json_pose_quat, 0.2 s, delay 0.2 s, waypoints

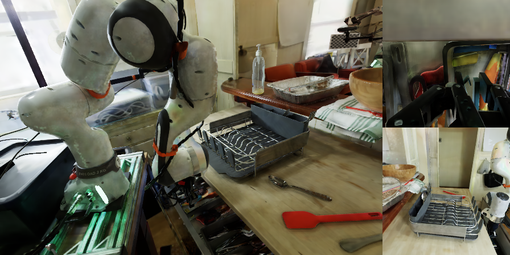R 274 41 -123, -2 -2 -100, -33 95 -1, 23. Camera 293 -541 503, 4 90 -43, 99 -10 -12
{"arm": {"position": [0.274, 0.041, -0.123], "rotation": [0.010, 0.165, -0.986, 0.008], "gripper": 0.023}}

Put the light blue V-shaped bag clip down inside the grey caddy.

{"arm": {"position": [0.265, 0.041, -0.013], "rotation": [0.021, 0.033, -0.989, 0.145], "gripper": 0.000}}
